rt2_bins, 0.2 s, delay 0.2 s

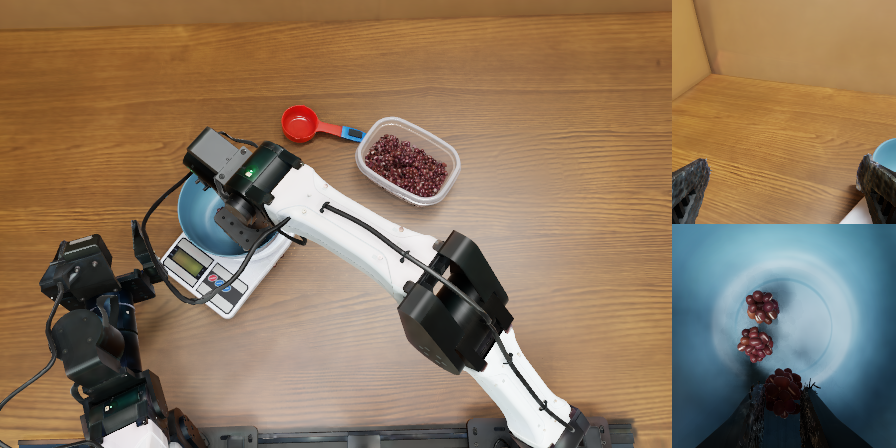R 327 156 96, 17 20 -97, 72 -69 -2, 18. L 275 344 181, 95 27 -17, 27 -96 0, 90. Camera 31 28 897, 34 0 -94, -3 -100 -1

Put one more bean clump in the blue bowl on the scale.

0 128 128 123 126 130 128 211 128 128 128 128 128 128 0
